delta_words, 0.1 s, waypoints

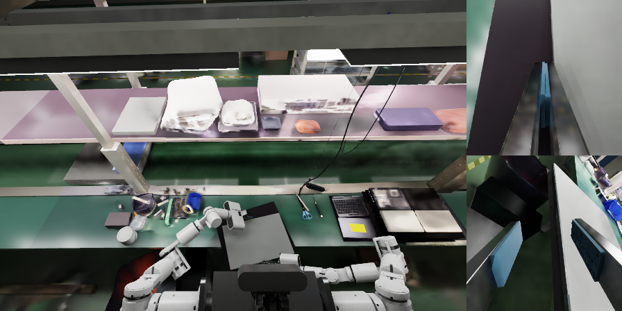R 140 1219 242, -89 42 19, -18 -68 71, 46. L 75 1225 519, 73 66 17, 22 1 -98, 0. Camera 1251, -2 77 64, 100 3 0

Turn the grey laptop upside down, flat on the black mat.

R left 11 up 1 near 1 tipaway 0 close 1 L right 0
